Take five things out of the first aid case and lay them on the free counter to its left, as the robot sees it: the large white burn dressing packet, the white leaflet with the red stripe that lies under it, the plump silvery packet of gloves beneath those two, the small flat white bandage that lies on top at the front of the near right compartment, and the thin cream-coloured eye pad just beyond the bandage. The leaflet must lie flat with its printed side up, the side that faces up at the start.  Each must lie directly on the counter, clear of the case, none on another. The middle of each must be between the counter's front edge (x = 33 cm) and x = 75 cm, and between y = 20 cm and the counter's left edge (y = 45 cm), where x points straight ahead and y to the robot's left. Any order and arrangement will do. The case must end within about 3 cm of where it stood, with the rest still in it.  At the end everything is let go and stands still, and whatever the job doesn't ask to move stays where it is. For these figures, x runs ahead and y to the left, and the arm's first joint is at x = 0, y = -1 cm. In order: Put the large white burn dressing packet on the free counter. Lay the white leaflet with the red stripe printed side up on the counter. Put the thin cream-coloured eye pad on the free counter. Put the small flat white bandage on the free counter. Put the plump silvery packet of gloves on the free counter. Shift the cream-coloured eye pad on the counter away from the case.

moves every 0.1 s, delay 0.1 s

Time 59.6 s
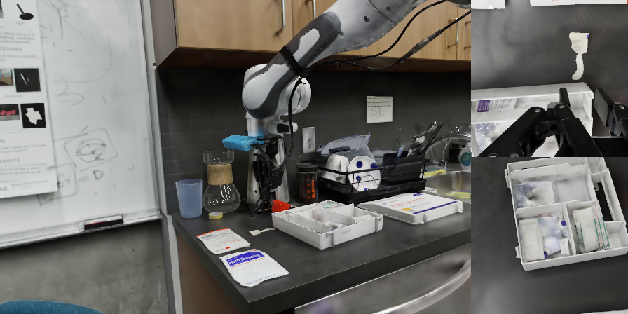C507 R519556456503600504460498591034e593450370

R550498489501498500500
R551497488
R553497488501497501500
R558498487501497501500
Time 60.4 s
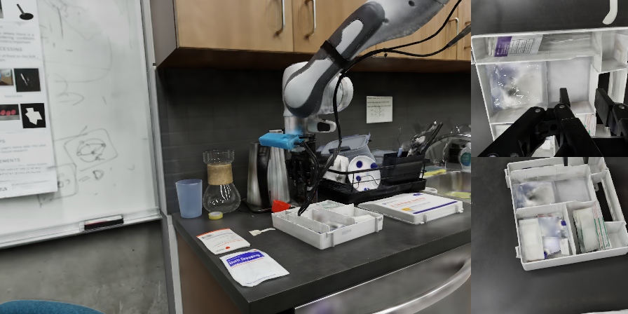C507 R544556456502600505458496591034e609442366

R547499487501497501500
R548499486500497501500
R549499485500497501500
R553499485500497501500
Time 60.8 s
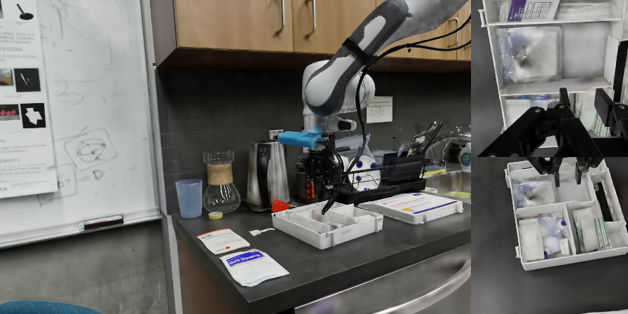C507 R556556456501600505456495590034e617439364

R545500485501497501500
R546501484501497502500
R545503484501497502500
R546505484500497502500
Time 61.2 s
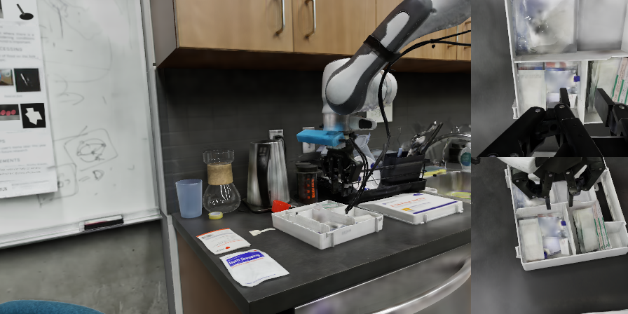C507 R569556456500600506455495589034e625437362

R541505484500497502500
R530511484500497501500
R519515484500497501500
R512519485500497501500
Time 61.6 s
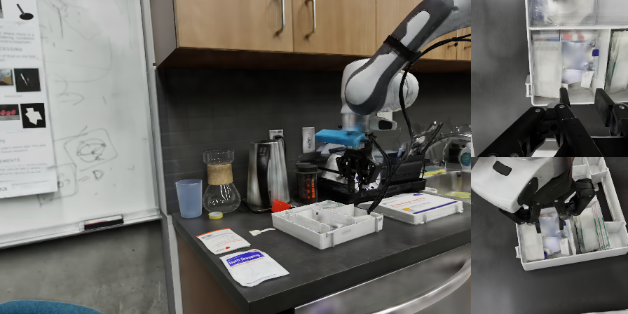C507 R579557455498600506455494589034e631436359

R509520486
R508518488
R508517489
R507516490
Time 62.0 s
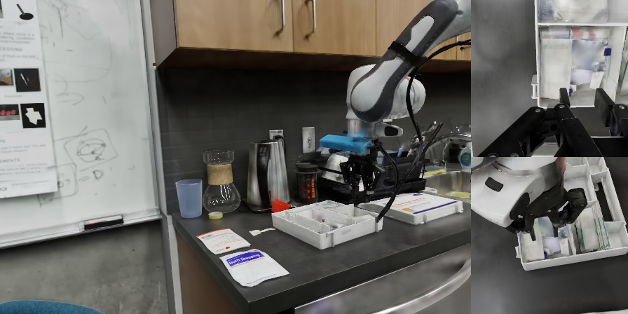C507 R581561454497600507453493588034e631436359

R507516491
R506516491500498501500
R505514491
R504511490
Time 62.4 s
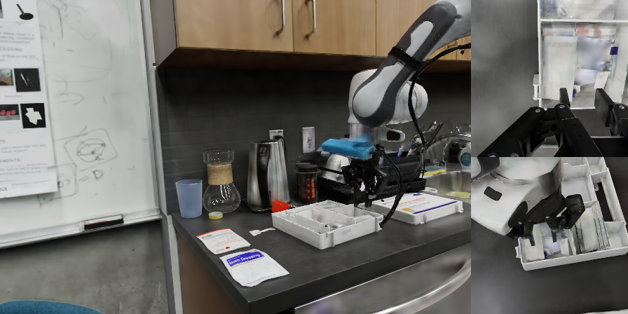C507 R582564453497600507453492588034e630436360

R504508490
R503506490
R503506491
R503506491
R502505491
